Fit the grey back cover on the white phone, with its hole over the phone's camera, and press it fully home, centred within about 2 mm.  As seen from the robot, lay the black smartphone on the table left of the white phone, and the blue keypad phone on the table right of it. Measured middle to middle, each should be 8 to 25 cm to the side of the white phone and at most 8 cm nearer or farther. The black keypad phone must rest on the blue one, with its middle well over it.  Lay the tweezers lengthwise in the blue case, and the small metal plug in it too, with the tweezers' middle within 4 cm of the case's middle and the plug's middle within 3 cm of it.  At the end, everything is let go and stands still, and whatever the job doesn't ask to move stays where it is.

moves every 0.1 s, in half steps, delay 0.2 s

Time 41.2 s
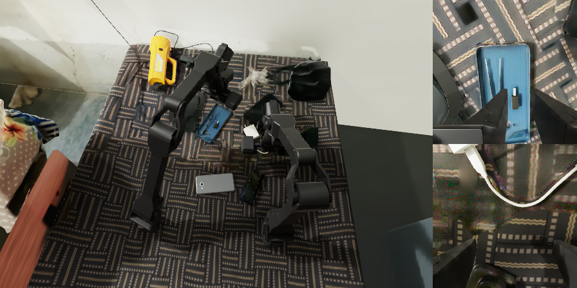C560 R548707362502599515600497502064 L507688406521595522580497440015

R552478628521438494515 L605542549518534463495
R552480628520438492507 L602542546517532466500
R545490611517446493506 L583532536513526472495
R539496594516454496500 L565526530511520479500
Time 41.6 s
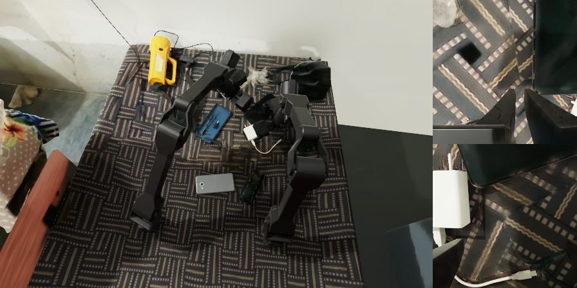C560 R558704387496596528590491544082 L527696415548584524563487423004

R521514558508474499500 L542522520506512489500
R507520536504488499500 L528522513502506495500
R499516515 L514512503
R500504506 L504504500
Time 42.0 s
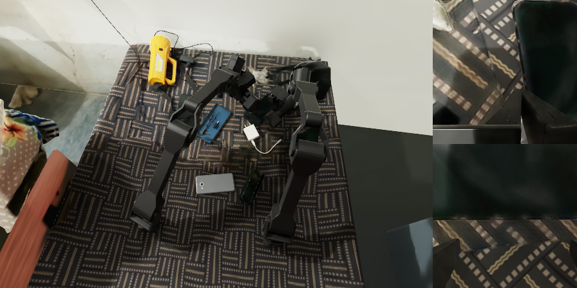C560 R564705403489593534575485565085 L539702420561576523551484415000

hold
hold
hold
hold
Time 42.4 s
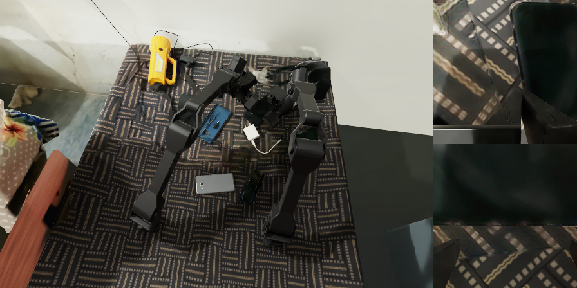C560 R564706404489594534574485565085 L540703420562575522550484415000

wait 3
R497512503504498499500 L499518498499500503500
R495522504 L499532496495498504500
R499524503 L499530498
R501516502 L501518502
R501510502 L503506501
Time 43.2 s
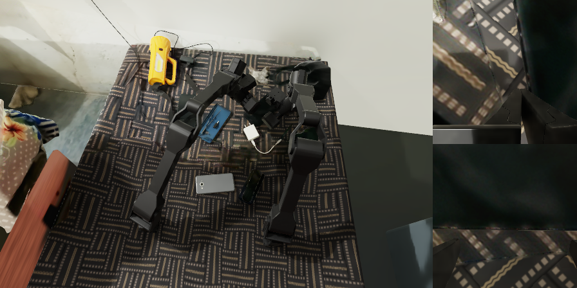C560 R564708405489593536574483566085 L540707420560577521551483416000

R498510501 L503506501
R498508501 L502506499
R498504501 L502504499
R497500503 L503502497
